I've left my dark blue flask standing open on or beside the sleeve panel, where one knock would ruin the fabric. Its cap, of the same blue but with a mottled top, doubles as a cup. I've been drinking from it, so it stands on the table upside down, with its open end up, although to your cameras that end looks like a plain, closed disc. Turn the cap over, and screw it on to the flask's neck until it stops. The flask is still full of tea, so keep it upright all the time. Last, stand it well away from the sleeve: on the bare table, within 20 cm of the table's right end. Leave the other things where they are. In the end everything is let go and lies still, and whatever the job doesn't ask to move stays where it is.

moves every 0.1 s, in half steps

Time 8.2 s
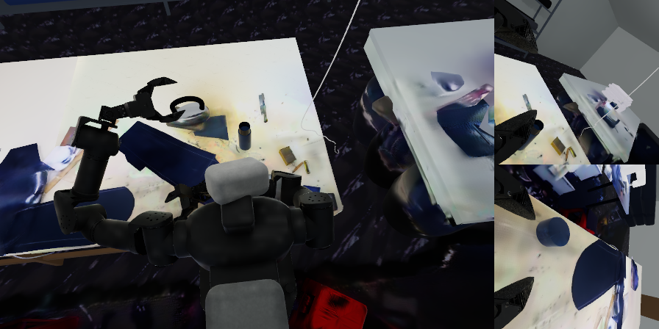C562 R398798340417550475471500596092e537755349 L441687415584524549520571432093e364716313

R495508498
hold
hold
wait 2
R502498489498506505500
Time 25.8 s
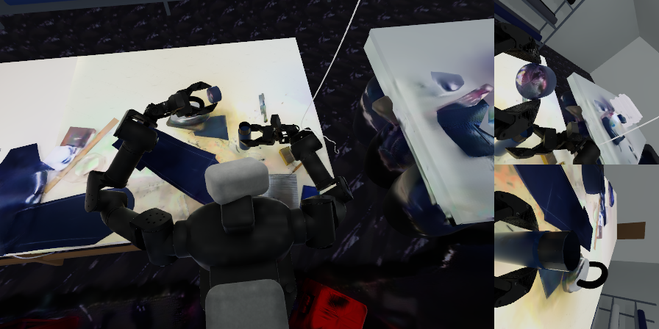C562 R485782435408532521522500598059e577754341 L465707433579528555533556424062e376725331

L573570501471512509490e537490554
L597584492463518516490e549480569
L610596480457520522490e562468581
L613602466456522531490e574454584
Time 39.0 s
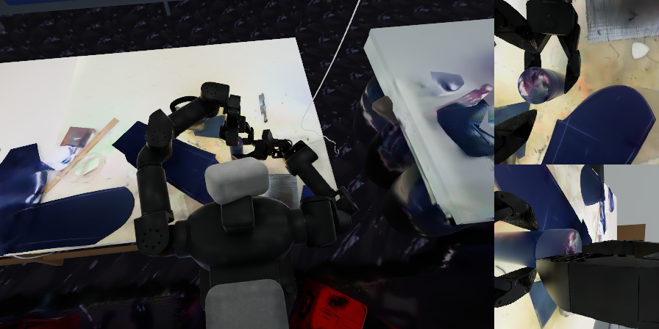C562 R476782415408532520522500598059e582758329 L482767415501600500400501504092e423691364

L493494498500462500500
L495498498498456501500e466504494
L496500495498440501500e465506492
L502500493499426498500
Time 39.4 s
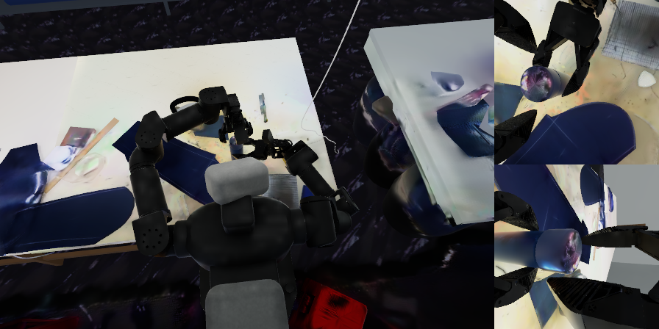C562 R476782415408532520522500598059e582758329 L482767416501600500406501465092e416691363

L501500491500422500500
L500500494500422500500
L502500495500424500500
L500498496500422500500
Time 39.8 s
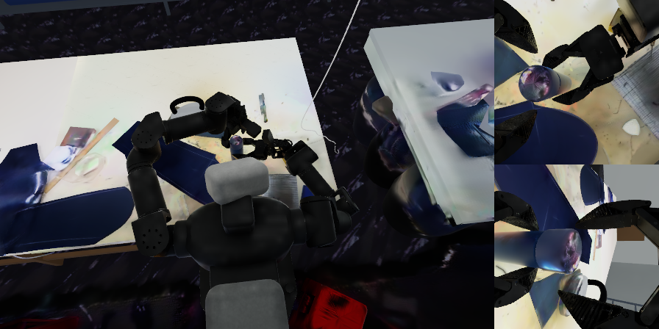C562 R476782415408532520522500598059e582758329 L481767415500600501442501418092e415690362

L504498494500436500500
L507498495500450500500
L505500496498474501494
L505502496498494501494
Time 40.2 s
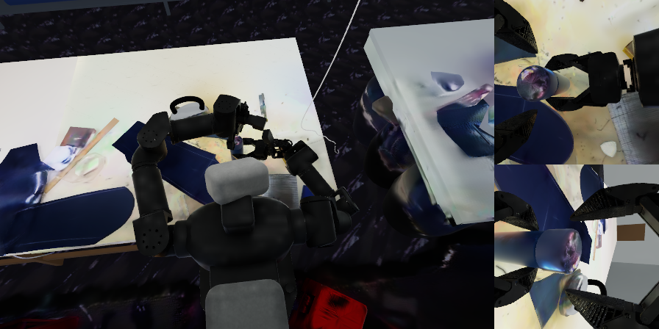C562 R476782415408532521522500598059e582758329 L482767415500600501468501405090e419690363

L501502497500500500488
L501502497500500500488
L499500498500500500488
L497500499500498500488
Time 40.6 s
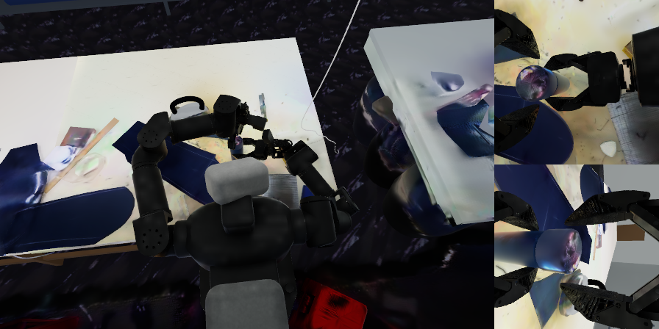C562 R476782415408532521522500598059e582758329 L482767415500600501468501405076e419690363

L500500500500498500488
L500500500500500500488
L500500500500500500488
L500500500500500500488
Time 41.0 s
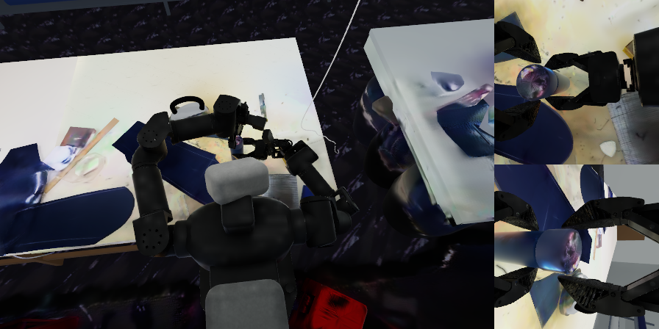C562 R476782415408532521522500598059e582758329 L482767414500600500468500405062e419690363

L500500500500500500488
L501500502500500500488
L501500502500500500494
L500500500500500500494
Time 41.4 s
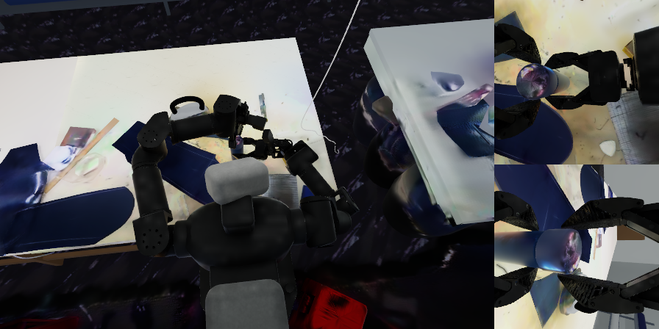C562 R476782416408532521522500597059e582758329 L482767414500600500468500405060e419690363

L500500500500500500494
L500500500500500500504
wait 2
L500500500500516500500
L500500500500532500500
L498500501500540500500
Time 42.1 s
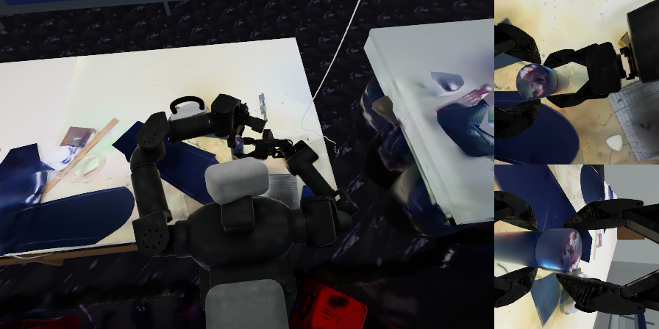C562 R477782416408533521522500597059e582758329 L482767414501600500454500411061e418690363

L496498501501538502500
L496498501501522502500
L498500501500506500500
hold
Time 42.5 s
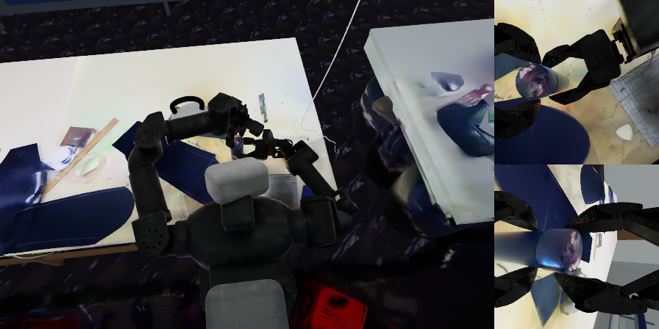C562 R477782416408533521522500597059e582758329 L482767414500600500443500418061e416689363

hold
L498498501500516500500
L498498501500532500500
L498498501502538499500
L499498503502538499500
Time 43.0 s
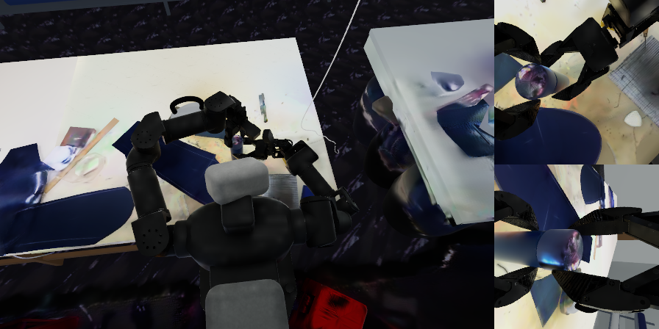C562 R477782416408533521522500597059e582758329 L482767414500600500429500429062e414690362

L499498503500522500500
L500498504
hold
hold
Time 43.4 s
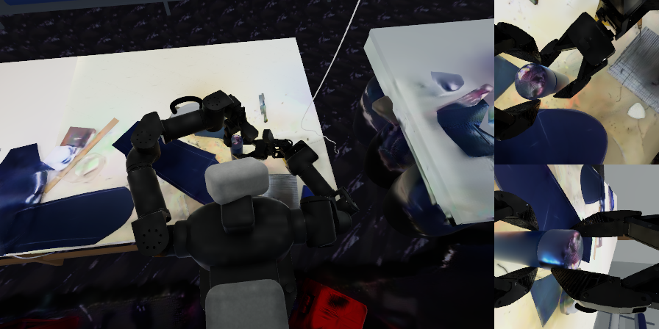C562 R477782416408533521522500597060e582758329 L482767414500600499422500437062e414690362

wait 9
L501494502503500501506
L501488502
L500488504
L501490504
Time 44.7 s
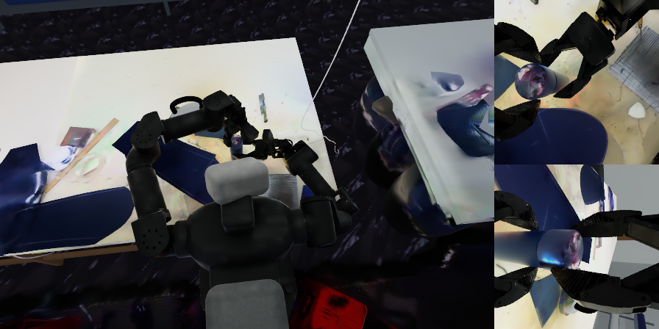C562 R476781416408532521522500598060e582758329 L481766414500600500423500437062e414689362

L501492504
L501492504
L501492504
L501492504
L501492504
L501494504
L501496504
L501496504
R500504500 L501496502
R500504500
R500506500
R502506499
R501506497
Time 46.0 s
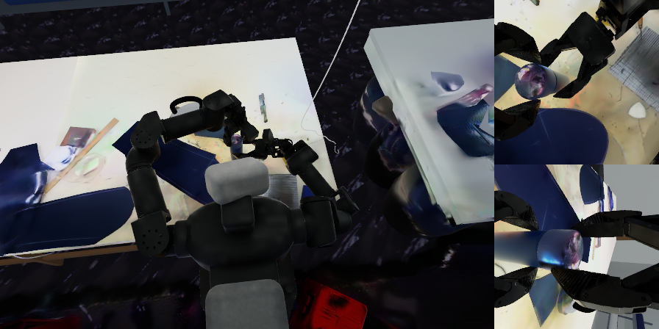C562 R476781416408532521522499598060e582758329 L481765414500600500422500437062e414689362

R501506497 L503500501499500498531
R501506497 L500500500499500498531
L497500499498500501524
R501498504 L495504491497500503510
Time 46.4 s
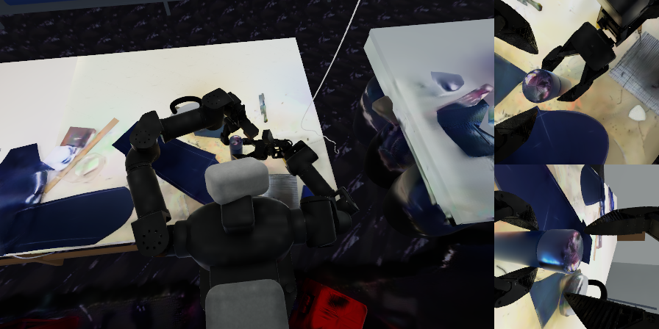C562 R476782415408533520522500598060e582758329 L482763416501600502423502437091e414688362

R501498504 L497488493
R501498504 L497472493
R501500504 L500454494
R501500504 L500444494
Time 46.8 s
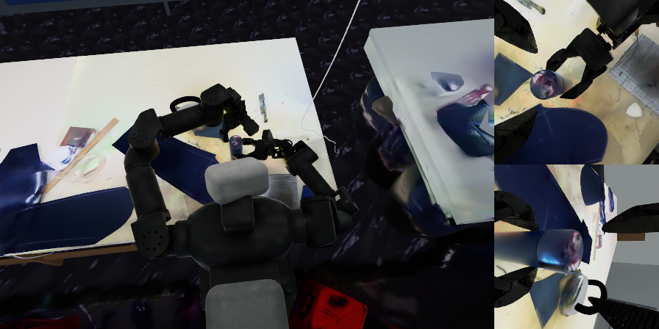C562 R476782415408533520522500598060e582758329 L482757415500600501423501437092e414686362

L498466494
L499492496
L497510493
L497510493
L497510493
L497510493
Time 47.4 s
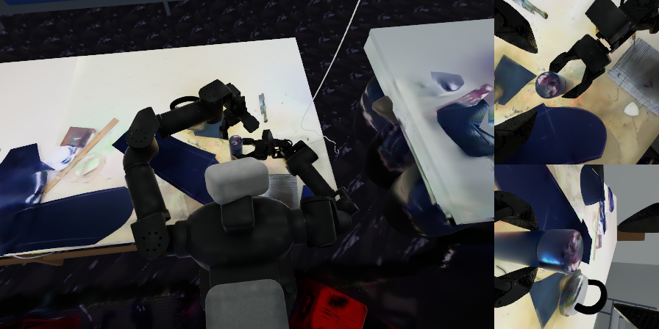C562 R476782415408532520522500598059e582758329 L482752415500600502423501437092e414683361

L498508494
L499506496
hold
hold
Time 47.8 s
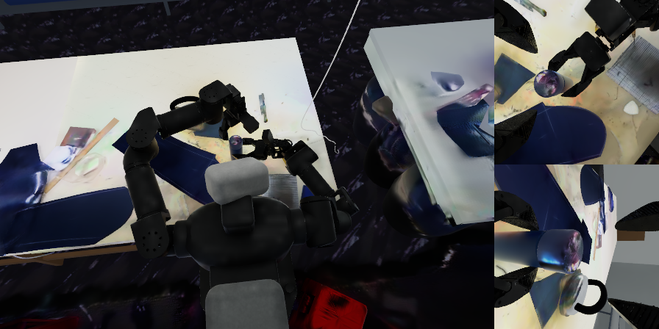C562 R476782415408532520522500598059e582758329 L482753415500600501423500437092e414684361

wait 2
R500488500
R500476500
R500476500
R496480501
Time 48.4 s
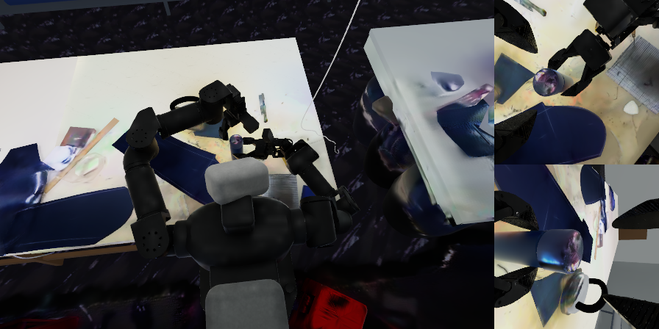C562 R477781415408534521523501597059e583758329 L482753415500600501423500437092e414684361

R496486500
R495488498
R495488498
R495488498
R497490499
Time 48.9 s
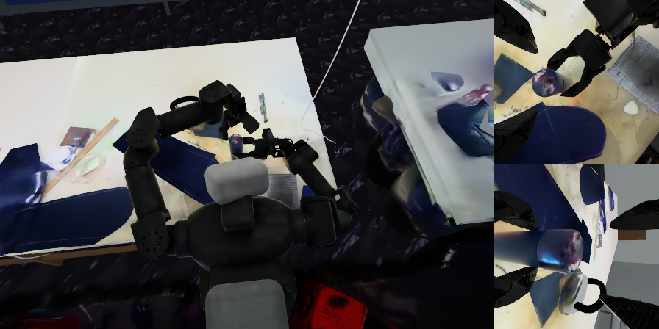C562 R476780415408533521522501597059e583758329 L482753415500600501423500437092e414684361

R498492501
R498496501
R499498498
hold
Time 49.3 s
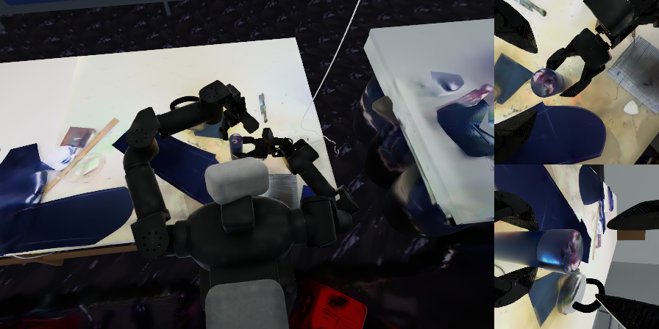C562 R476779415408533521522500598059e583758329 L482753415500600501423500437092e414684361

hold
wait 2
R509496518502506499490e497502499
R535484566505526502490e491508493
R580472622506550504490e482518481
